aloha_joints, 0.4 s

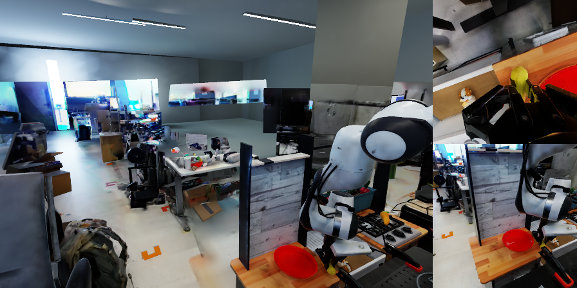R joints 27 59 -18 -116 72 166 -35, 497 -21 139, 5 -2 -100, 33 95 -1, 23. Camera 12 705 841, 89 -38 -23, -39 -92 0
[0.463, 1.034, -0.316, -2.020, 1.258, 2.903, -0.617, 0.26]

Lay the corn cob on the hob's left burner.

[0.493, 0.857, -0.529, -2.118, 1.085, 2.725, -0.547, 0.00]
